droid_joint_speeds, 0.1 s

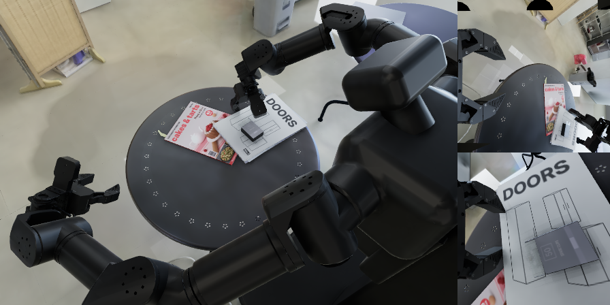R joints -85 -20 118 -63 19 -10 69, 563 -171 15, 21 -33 -92, 42 88 -22, 78. L joints -46 65 -44 -55 29 -3 -69, 539 444 139, 41 -58 -71, -88 -46 -13, 76. Camera -59 484 981, 43 -38 -82, -66 -75 0

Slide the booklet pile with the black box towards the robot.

[0.09, -0.24, -0.20, -0.33, -0.03, 0.30, 0.19, 0.28, 0.00, 0.00, 0.00, 0.00, 0.00, 0.00, 0.00, 0.30]
